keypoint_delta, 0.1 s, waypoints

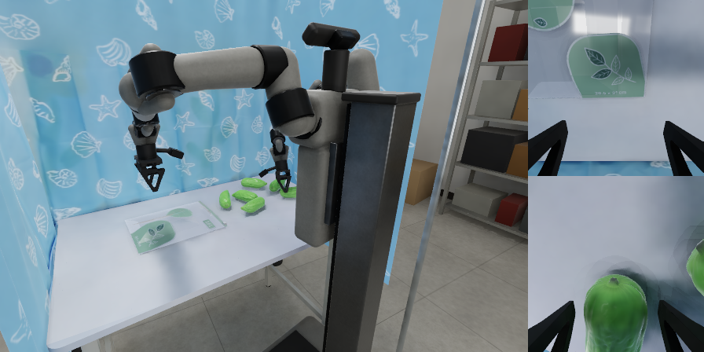R 97 494 1167, 15 93 -35, 2 35 94, 67. L -361 329 823, 1 100 0, 55 -1 -84, 78. Camera 530, 0 34 94, 100 0 0

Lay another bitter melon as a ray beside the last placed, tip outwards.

R498464499501500498499502507 L500500501504500495498501502
